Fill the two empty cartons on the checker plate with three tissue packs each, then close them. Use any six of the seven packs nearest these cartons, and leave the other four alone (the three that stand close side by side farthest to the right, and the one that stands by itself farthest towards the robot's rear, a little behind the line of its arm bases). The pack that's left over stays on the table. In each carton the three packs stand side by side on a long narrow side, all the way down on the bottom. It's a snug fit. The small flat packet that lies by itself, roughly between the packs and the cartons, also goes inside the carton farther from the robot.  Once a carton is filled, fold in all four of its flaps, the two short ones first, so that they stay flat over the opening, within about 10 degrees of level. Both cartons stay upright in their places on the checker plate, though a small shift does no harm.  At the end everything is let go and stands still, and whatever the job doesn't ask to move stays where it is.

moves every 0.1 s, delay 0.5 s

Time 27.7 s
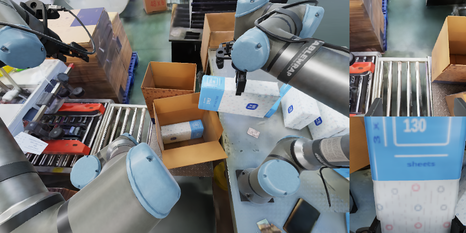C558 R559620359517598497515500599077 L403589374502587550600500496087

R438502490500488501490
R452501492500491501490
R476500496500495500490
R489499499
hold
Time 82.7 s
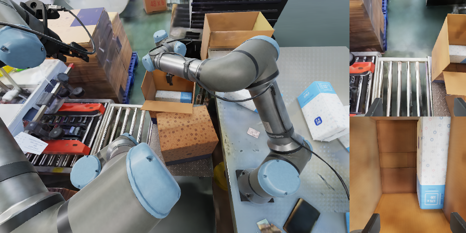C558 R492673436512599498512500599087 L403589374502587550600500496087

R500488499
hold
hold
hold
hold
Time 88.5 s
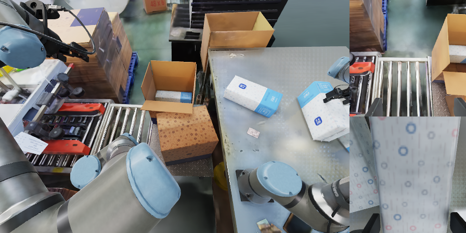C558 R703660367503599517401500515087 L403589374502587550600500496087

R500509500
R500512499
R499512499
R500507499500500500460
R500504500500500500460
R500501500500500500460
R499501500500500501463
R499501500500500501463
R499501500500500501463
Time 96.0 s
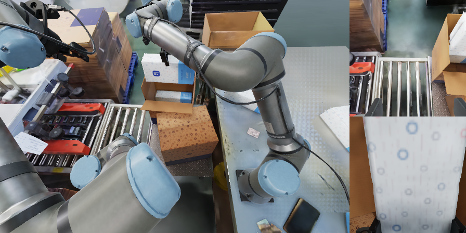C558 R488641431517598498512500599077 L403589374502587550600500496087

R499575492490500501490
R500575492490500501490
R500575492490500500490
R499573493491500501490
R499575491493500500490
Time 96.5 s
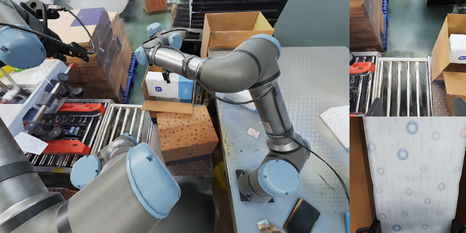C558 R488673429516598493512506599077 L403589374502587550600500496087

R499573491496500501490
R500571490
R500568489
R499553491
R500540492
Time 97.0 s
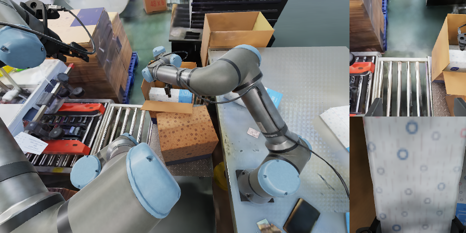C558 R487709425515596477512521597077 L403589374502587550600500496087

R500527494
R500525494
R500515496
R501509497
R501503498
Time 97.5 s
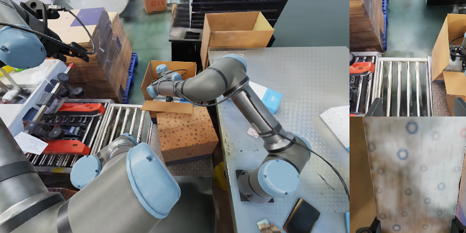C558 R487733422514596476511522597077 L403589374502587550600500496087

R500502499
R500502499
hold
hold
hold
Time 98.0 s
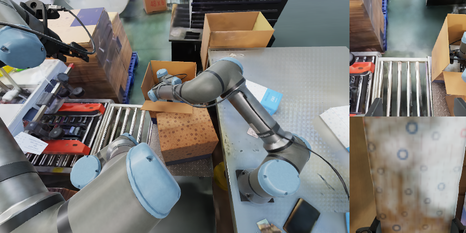C558 R487740421514596476511522597077 L403589374502587550600500496087

R500500500500500500514
R500500500500500500510
R500500500500500500510
R500500500500500500505
R501487503
R501474506
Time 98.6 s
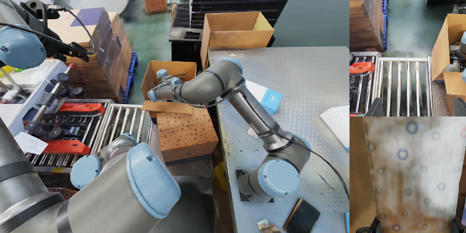C558 R487741421514596476511523597077 L403589374502587550600500496087

R502455512503500499500
R502446515506500499500
R503434519513500499500
R504428519517500499500
R505422518516500499500
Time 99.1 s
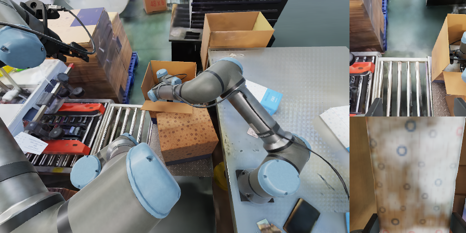C558 R487737421515596475512523597087 L403589374502587550600500496087

R505422514511500500500
R507422509505500502500
R507421507503500503500
R508421506501500504500
R507420506501500504500
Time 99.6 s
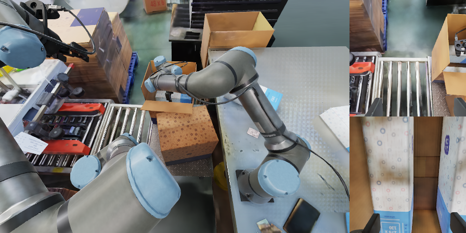C558 R488709429516598494512504599087 L403589374502587550600500496087

R508422506500500503500
R507423506500500503500
R506439505
R505453504501500502500
R503476502
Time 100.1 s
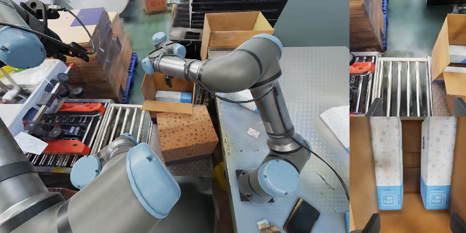C558 R491674432512599498512500599087 L403589374502587550600500496087

R502488501
R501498501
hold
hold
hold
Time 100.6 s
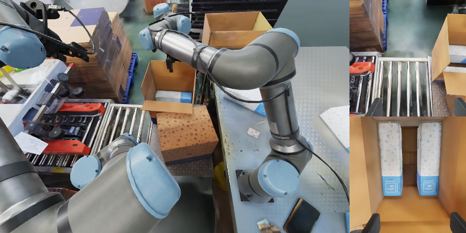C558 R493648434509600499512500599087 L403589374502587550600500496087

hold
R515500496501503502495 L513506505500503500495
R530499491501506503495 L525512510500507500495
R554498484502510504484 L545522518500512500487
R565497481503512505489 L555526521499515500492
R575498479504513506479 L564530524499517500484
R574497479505513506490 L564530525499517500491
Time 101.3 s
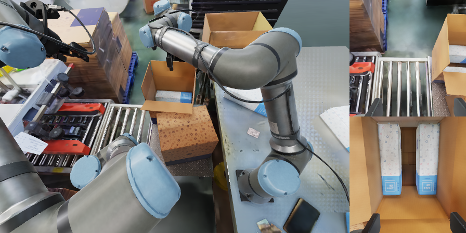C558 R494648434509600499512500599087 L403589374502586550600501495087

R574497479504513506480 L565531525500517500483
R574497478504514506490 L565531525500517501491
R574498479504514506480 L565531524500517501483
R574498479504513505490 L564531525499516500492
R574499479504513505481 L564531524499516500484
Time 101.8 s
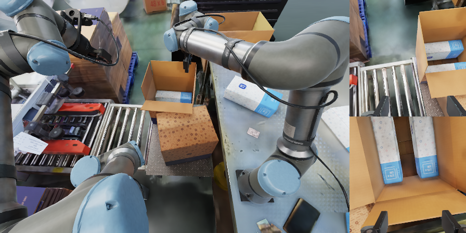C558 R523647426501600504530496595060 L428600384513587548596501472065

R575500478504513506490 L565530525499517500491
R574501478504513506483 L565528525500517501483
R574503477504512506492 L565529525500517500492
R574504477504512505486 L565529525500517500485
R574506477504512505493 L565529525500517500492
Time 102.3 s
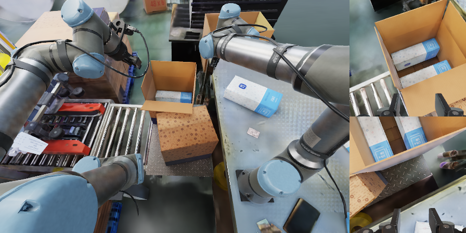C558 R558646417494599511550494587039 L457615395525587542586501448048

R574507477503512505488 L565528526500517501486
R574508477503512506494 L565528526500517500493
R573509476503512506491 L565527527499517500489
R573511476504511505500 L566527526499517500495
R573513476504511504493 L566526526500517501491
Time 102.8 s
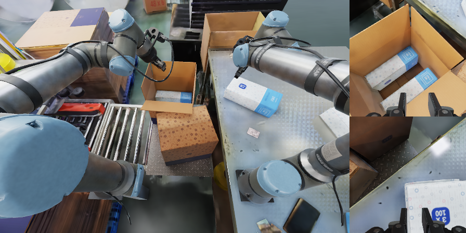C558 R592647406489597519566493574015 L487628406535588534569501427023

R573514476504511504500 L566526526500516500495
R572516475503511505495 L565526527500516500492
R571518475503510505500 L566526527499516500500
R571520475502510505500 L566525527500517500494
R570521476503510505500 L566524527500516500500
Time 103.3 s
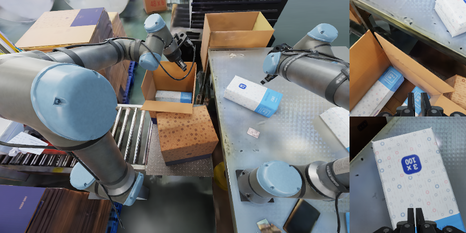C558 R625651396485595527579495561005 L517640418542588523547501412011

R557532486502508504500 L565525527500516500500
R542542496502506503500 L565524527499516501500
R518545507501503501500 L564525526499515501500
R505540510 L563526525499514500500
R496525508 L554533518500511500499
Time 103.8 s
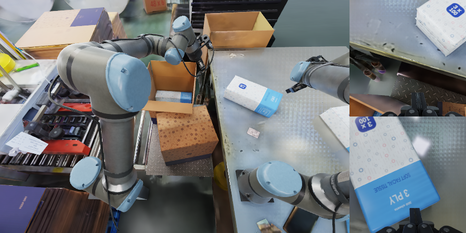C558 R658658384483592534589499546000 L546651431546588511523501403001

R498512503 L545538512500508500499
L531539504500504500499
L523535502
L512521500
L506509500
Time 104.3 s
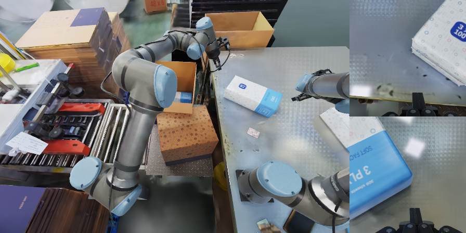C558 R668675385483591537591500541000 L575663442547588500501500400001

hold
hold
hold
R497512505 L507512499
R494524509 L515524498
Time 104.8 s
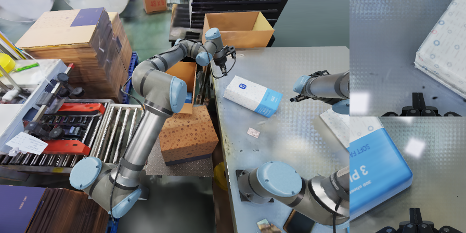C558 R668675385483591537591500541000 L584676443547588498497500400001

R492536514 L523536497
R491539515500501500500 L525539497
R491533515 L523533496500501500499
R490524513 L520526496
R492511510 L515513495
R492505508 L511507494
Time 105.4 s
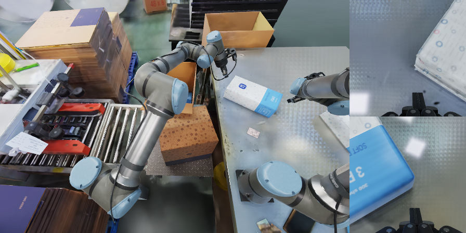C558 R666682388483591537591500541000 L588682443547588498497500400001

R495500504 L506501495
R497500503 L504500496
L503500497
L503500497
R499499501 L503500497
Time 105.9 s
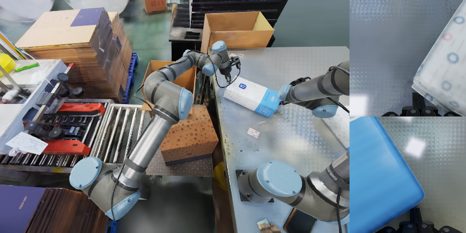C558 R662692393484591537591500540000 L596693441547588498496500400001

R499499501 L503500497
R499499501 L503500497
R499499501 L503500497
R499499501 L503500497
R499499501 L503500497
R499499501 L503500497
R499499501 L503500497
R499499501 L503500497
R499495501 L503496497
R499490501 L503492497
R497479499 L502480495
R496469499 L501469494
R493459494 L497458488
R490456489 L493456484
R485454483 L489455477
R482457479502500499500 L487456475502501499499
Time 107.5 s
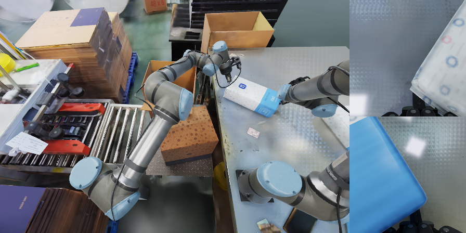C558 R662690393483592536591500540000 L596691441547588498497499400000

R480463476506500497500 L484463471505501496499
R479469475509500495500 L483467471508501494499
R480477476512499492500 L484478471511500491499
R482482479514499490500 L486481475514500490499
R486490484516500489500 L490489479515500488499
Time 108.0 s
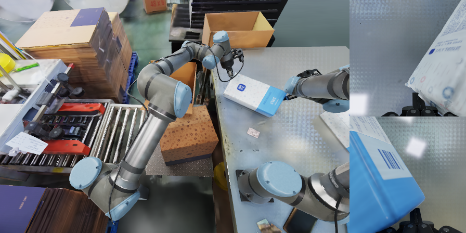C558 R657672387484592537592500540000 L592673434547588498497500400000

R489493488516500489500 L492493484515501488499
R493497493515500490500 L496497489514501489499
R495497496513499491500 L498499492512501491499
R497498499509500494500 L501499495509501494499
R498499501506499496500 L502499496506501495499
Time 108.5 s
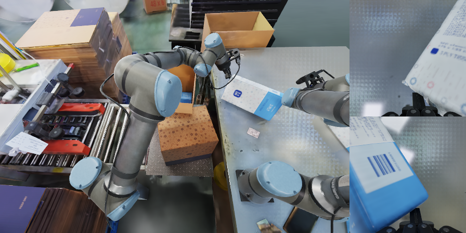C558 R649663376495585553590481539000 L584663423557581514498519402000

R499499502503500498500 L502499497503501498499
R499499501 L502500497
R498498501 L502500497
R498498501 L503498498
R499498501 L503498498
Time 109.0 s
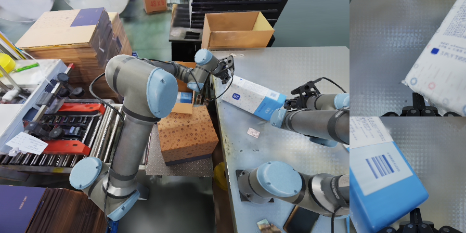C558 R647662373506574567587464534000 L582662421567569527501536407000

R499497501 L503498498
R499497502 L503499497
R499497502 L502499497
R499498502 L502499497
R499498502 L502499497
R499498502 L503498498
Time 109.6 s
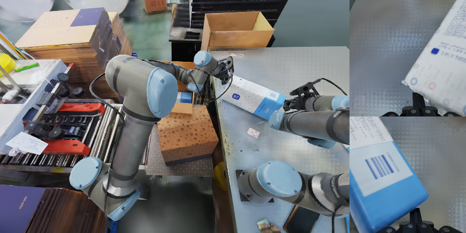C558 R647662373506574567587462533000 L582663421568568528501537407000

R499498502 L503498498
R499498502 L503498498
R499497502 L502499497
R499497502 L502499497
R505497497498499502500 L493497504
R510498493495499505500 L483494511
R513488491491498504514 L468476516
R510478493490497501505 L459459516
R506466497491496497511 L451446512499498499499
R503464499492495496500 L448445510499496499499
R500461501492494495515 L442448504498493499514
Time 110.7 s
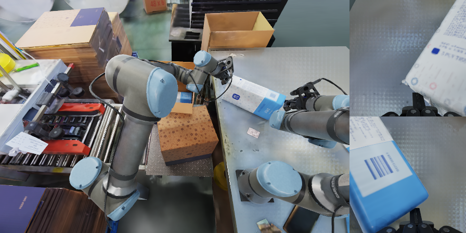C558 R649662372504576565587466535000 L580662422568568527500536407000

R499461502492494495507 L439451500498492500500
R494462504490494494518 L435458492496488499509
R490463507488493494511 L434462488496486499500
R480471512486492494522 L431470481495483499504
R473479517485492494512 L430473478495482499506
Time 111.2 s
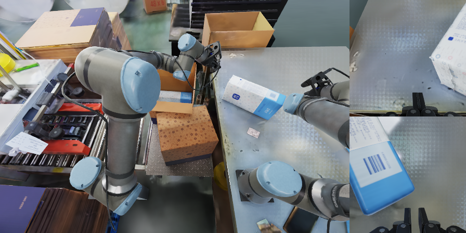C558 R651650370502585553584470545013 L558641428567568529505535407002

R466491520485493495520 L429477475494480499513
R465496521485493496509 L430478474494480498506
R465500521486494497518 L430479474494479498514
R465499521486494496509 L430480473494479498508
R465499521486494496519 L430480473494479499515
